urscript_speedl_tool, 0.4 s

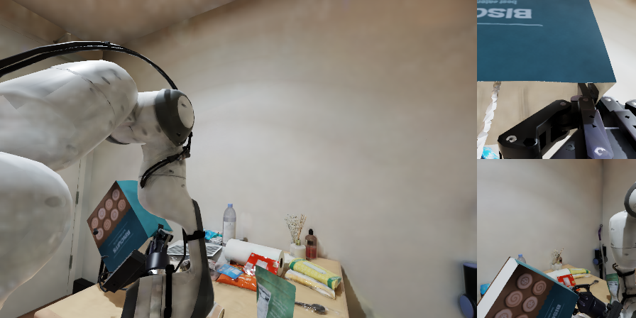R -267 196 684, -29 -56 78, 64 -72 -28, 5. Camera 450, 0 -8 100, 100 -3 0

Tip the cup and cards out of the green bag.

speedl(in_tool([0.002, 0.000, 0.002, 0.00, 0.01, 0.00]), a=5)
rq_move(254)
